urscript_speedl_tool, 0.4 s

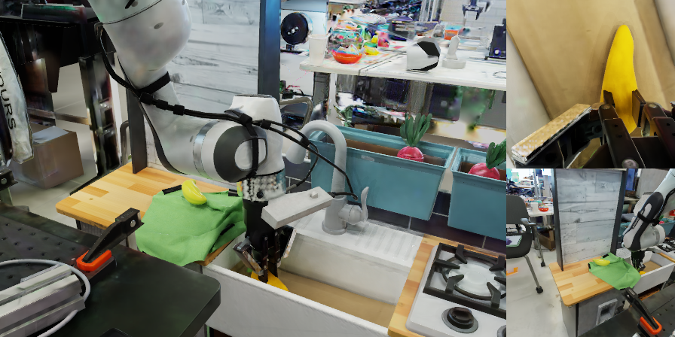R 28 584 698, 7 98 -17, -76 -6 -65, 18. Camera 525, 0 45 89, 100 0 0

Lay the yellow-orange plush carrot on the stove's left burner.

speedl(in_tool([0.072, -0.007, -0.193, 0.21, 0.00, -0.01]), a=5)
rq_move(255)
